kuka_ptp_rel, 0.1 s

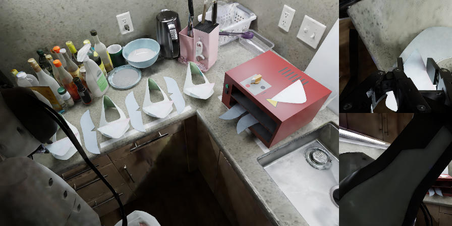R joints 48 24 0 -115 -1 140 134, 406 456 86, 1 1 -100, 100 10 1, 39. Camera -11 -174 862, 60 13 -79, 8 -99 -10

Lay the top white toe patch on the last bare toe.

PTP_REL {A1 -0.06, A2 0.01, A3 0.06, A4 0.00, A5 -0.04, A6 0.01, A7 0.02}
GRIP(0.0)
